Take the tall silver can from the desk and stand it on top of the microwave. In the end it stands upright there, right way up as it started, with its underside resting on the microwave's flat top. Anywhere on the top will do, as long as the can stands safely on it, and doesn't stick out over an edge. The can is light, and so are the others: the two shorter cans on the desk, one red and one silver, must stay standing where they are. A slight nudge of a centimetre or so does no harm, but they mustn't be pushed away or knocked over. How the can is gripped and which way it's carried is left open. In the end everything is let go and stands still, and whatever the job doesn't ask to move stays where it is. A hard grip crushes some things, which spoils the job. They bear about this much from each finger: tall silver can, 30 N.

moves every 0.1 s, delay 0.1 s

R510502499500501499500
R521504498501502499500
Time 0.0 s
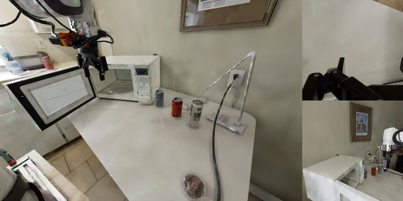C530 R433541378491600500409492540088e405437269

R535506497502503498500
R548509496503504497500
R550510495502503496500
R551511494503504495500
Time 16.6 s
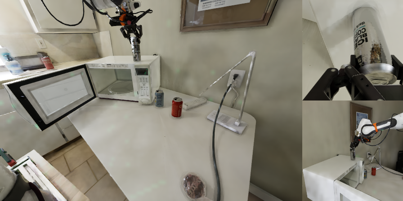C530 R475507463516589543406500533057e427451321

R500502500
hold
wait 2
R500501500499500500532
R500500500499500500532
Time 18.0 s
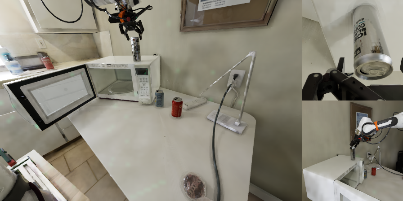C530 R475502462516589544406500534089e427449319

R484450456
R485461461
R488479471
R491492480
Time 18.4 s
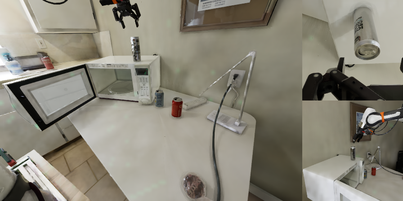C530 R472486453517588544406501534089e423445311

R493500486
R495502489
R495500490
R495497491
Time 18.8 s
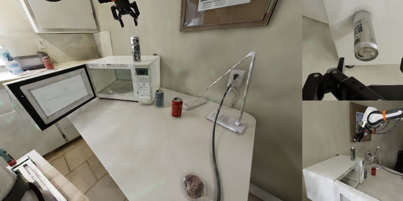C530 R471486451516589543406501534089e423444309

R496496493
R497497495
R499499497
hold
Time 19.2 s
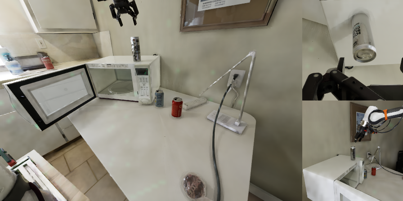C530 R470485449515589543406499534089e422443307

R501501501
R501501502
R501500503
R501500503
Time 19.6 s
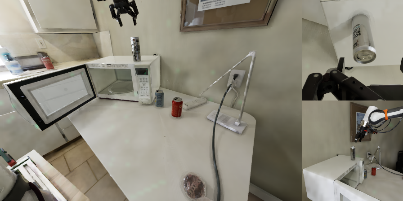C530 R470485448515589543406500533089e422442307

R501500503
R501500503
R501500503
R501500503
R501500503
R501500503
R501499503
R501499502
R501498502
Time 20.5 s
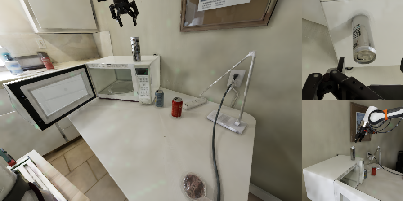C530 R470486448515589543406500533089e422442307

R501498502
hold
hold
hold
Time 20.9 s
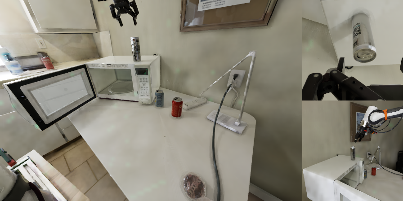C530 R470485449515589543406500533089e422443307

hold
hold
hold
hold
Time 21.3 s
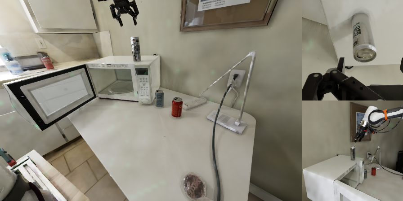C530 R470485449515589543406500533089e422443307

done
